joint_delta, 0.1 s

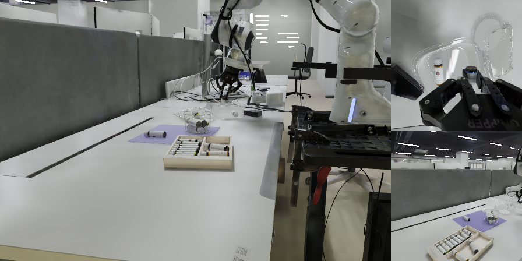R joints -8 44 -39 -107 65 137 -13, 494 -438 100, 28 5 -96, 93 23 29, 23. Camera 228 1377 306, 21 -96 -20, -98 -21 0

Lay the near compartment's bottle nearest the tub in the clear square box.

R475564522560511493516477
